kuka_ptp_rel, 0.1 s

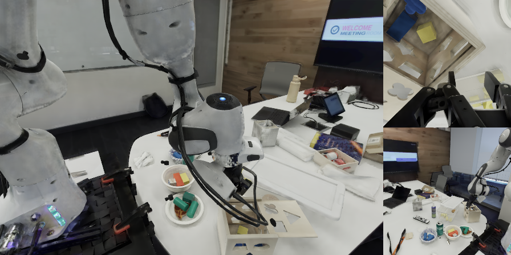R joints -49 28 23 -143 5 181 -45, 476 -181 178, 26 7 -96, -18 98 2, 42. Camera 133 -493 636, 46 76 -46, 85 -52 0

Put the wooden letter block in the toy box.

PTP_REL {A1 4.57, A2 -0.79, A3 -2.43, A4 -1.01, A5 0.95, A6 0.15, A7 2.68}
GRIP(41.8)
